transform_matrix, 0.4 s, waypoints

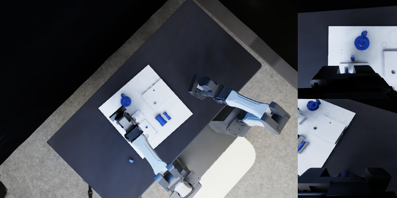R 302 -202 34, 52 19 -83, 34 -94 0, 36. L 463 184 48, 39 -5 -92, -12 -99 0, 8. Camera 402 99 1428, 5 -6 -100, -75 -66 0
right matrix: 0.780 0.342 0.523 0.302 0.285 -0.940 0.190 -0.202 0.557 0.001 -0.831 0.034; gripper: 0.036
left matrix: 0.912 -0.116 0.393 0.463 -0.105 -0.993 -0.048 0.184 0.396 0.002 -0.918 0.048; gripper: 0.008

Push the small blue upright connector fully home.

right matrix: 0.780 0.342 0.524 0.302 0.285 -0.940 0.189 -0.202 0.557 0.002 -0.831 0.034
left matrix: 0.917 -0.116 0.383 0.473 -0.108 -0.993 -0.042 0.184 0.385 -0.003 -0.923 0.058; gripper: 0.007
